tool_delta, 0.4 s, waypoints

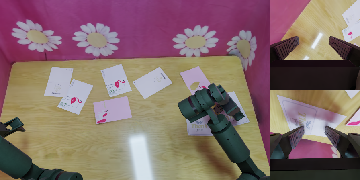R 382 912 399, 46 85 25, -48 0 88, 61. L -415 830 245, -2 97 26, 74 -16 66, 85. Camera 929, 0 89 46, 100 0 0

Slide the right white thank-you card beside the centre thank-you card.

R507495497503500504499
